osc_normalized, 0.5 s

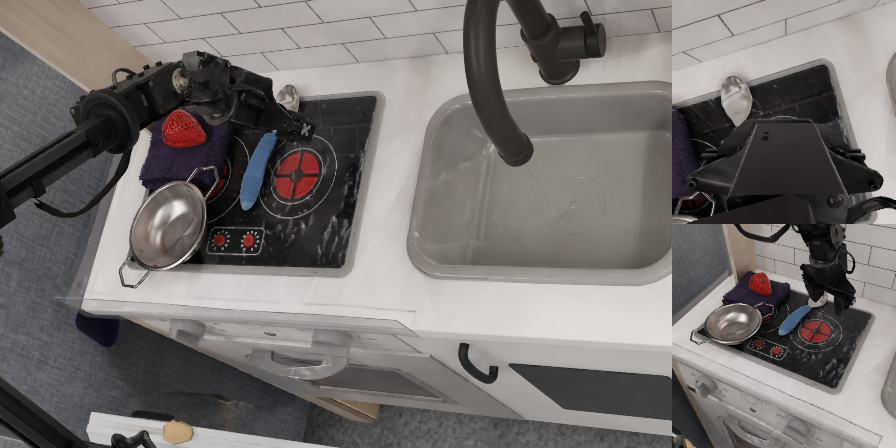R 367 0 121, 27 -6 -96, -27 -96 -1, 47. Camera 14 -504 776, 31 51 -80, 21 -86 -47

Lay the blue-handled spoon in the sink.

[-0.079, 0.215, 0.033, -0.013, -0.110, 0.133, -0.63]
